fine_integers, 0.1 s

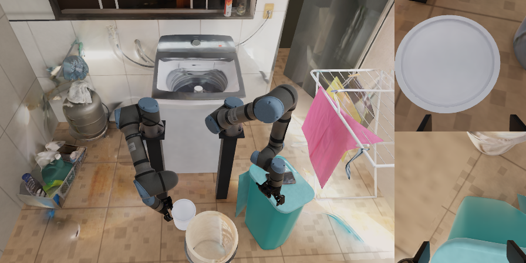R -425 -464 664, -12 -7 -99, 84 53 -14, 87. L -284 158 243, 9 -43 -90, -97 -23 1, 87. Camera -1206 22 2107, 68 -3 -73, -3 -100 1
-42502,-46355,66448,-14836,-26811,1921,8739,-28374,15846,24293,21977,-17431,5010,8729

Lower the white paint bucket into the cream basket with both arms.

-42502,-46355,66446,-14840,-26814,1912,8760,-24907,17153,21057,21106,-17611,5708,8741
